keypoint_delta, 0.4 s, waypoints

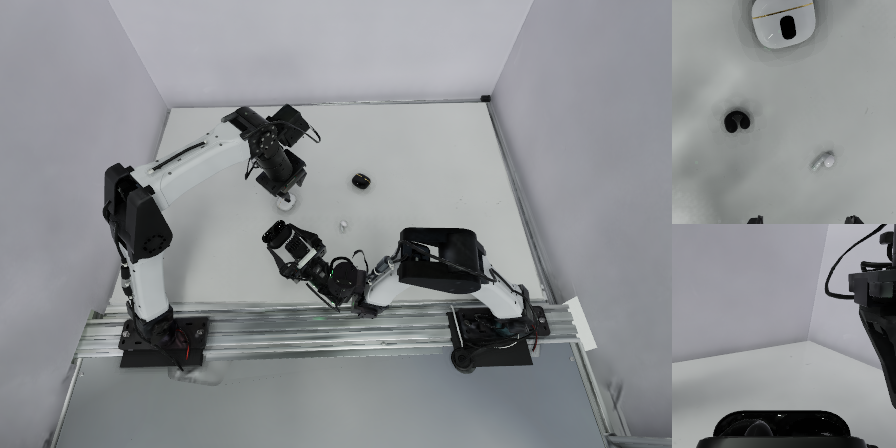R -132 716 363, -74 -15 66, 68 -15 72, 68. L -119 707 498, 17 98 13, 67 -21 71, 37. Camera 876, -1 87 49, 100 2 0

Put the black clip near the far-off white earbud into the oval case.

R501493478501494494479501485 L485568503504507471508495454
